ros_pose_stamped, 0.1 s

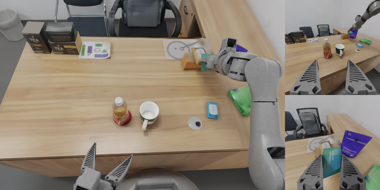R 747 -262 140, 69 -17 -70, -24 -97 -1, 78. L 316 206 169, 80 -29 -53, -34 -94 0, 119. Camera 183 145 773, 51 -8 -86, -6 -100 6
right_pose: {position: {x: 0.7468, y: -0.2623, z: 0.1401}, orientation: {x: 0.916, y: -0.114, z: 0.383, w: 0.044}}
right_gripper: {position: 0.0784}
left_pose: {position: {x: 0.3164, y: 0.2060, z: 0.1694}, orientation: {x: 0.860, y: -0.151, z: 0.480, w: 0.085}}
left_gripper: {position: 0.1194}

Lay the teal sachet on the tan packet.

right_pose: {position: {x: 0.7771, y: -0.2587, z: 0.1421}, orientation: {x: 0.918, y: -0.066, z: 0.389, w: 0.028}}
right_gripper: {position: 0.0601}
left_pose: {position: {x: 0.3165, y: 0.2061, z: 0.1693}, orientation: {x: 0.860, y: -0.151, z: 0.480, w: 0.085}}
left_gripper: {position: 0.1200}
